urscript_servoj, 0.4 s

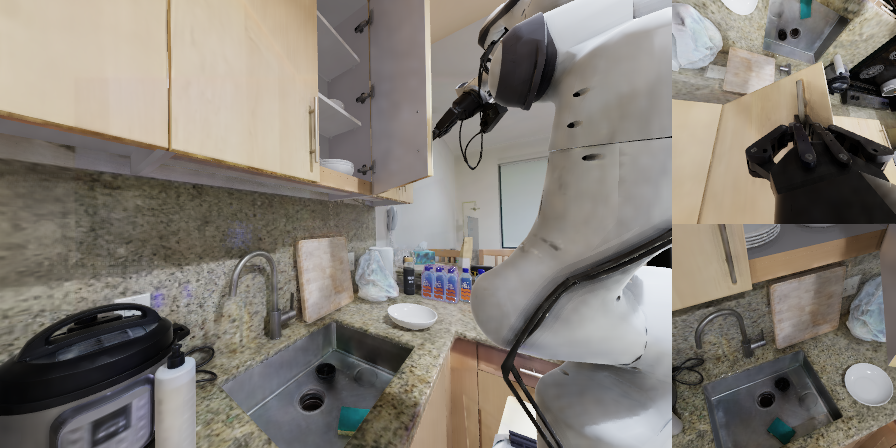R joints -57 -14 -17 -81 52 67 -76, 299 -307 872, 70 32 -64, -42 91 1, 12. Camera 39 401 590, 70 -71 1, -71 -70 -2
servoj([-0.9990, -0.2375, -0.2999, -1.4070, 0.9084, 1.1734, -1.3213])
rq_move(219)

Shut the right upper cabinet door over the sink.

servoj([-0.9867, -0.4159, -0.1684, -1.6151, 0.8873, 1.3530, -1.2310])
rq_move(254)
